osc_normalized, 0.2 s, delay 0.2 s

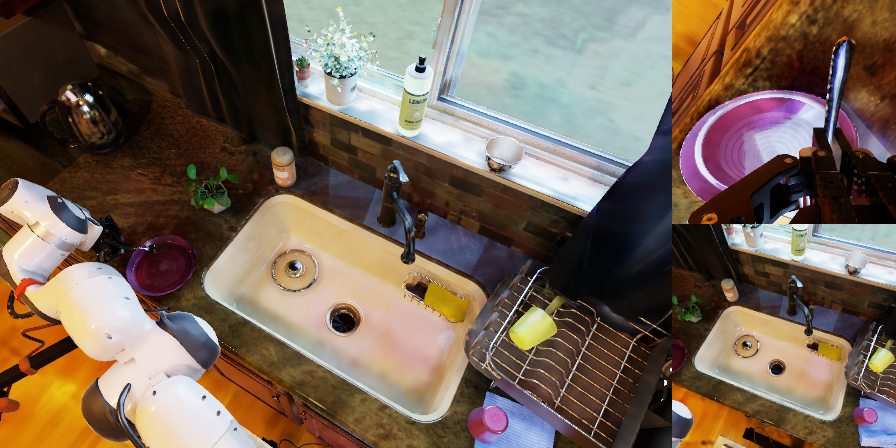R 262 749 78, 29 -11 -95, 72 68 14, 8. Camera 78 -28 1074, 46 29 -84, 54 -84 0

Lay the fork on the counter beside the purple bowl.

[-0.019, 0.071, -0.020, -0.004, -0.036, 0.368, 1.00]
